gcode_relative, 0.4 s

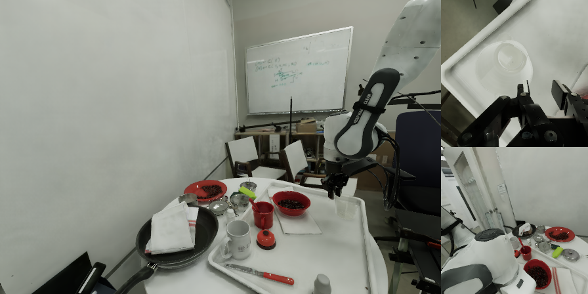R 391 -242 112, -4 -7 -100, 61 79 -8, 32. Camera 396 562 527, 55 -80 -25, -83 -55 -7

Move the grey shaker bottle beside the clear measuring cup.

G91 G1 X1.7 Y47.1 Z3.0 A0.7 B-0.6 C4.9 S39.0
